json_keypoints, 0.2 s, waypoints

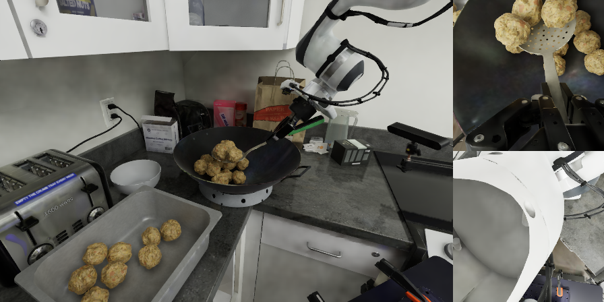R 577 -63 190, 20 63 -75, 81 -54 -24, 17. Camera 47 362 492, 80 -39 -46, -44 -90 1
{"arm": {"points": [553.3, -139.1, 279.6, 562.1, -53.0, 194.4, 592.1, -72.9, 185.5]}}

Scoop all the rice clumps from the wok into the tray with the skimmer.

{"arm": {"points": [557.0, -134.5, 294.2, 568.5, -53.6, 205.7, 584.7, -64.2, 200.4]}}
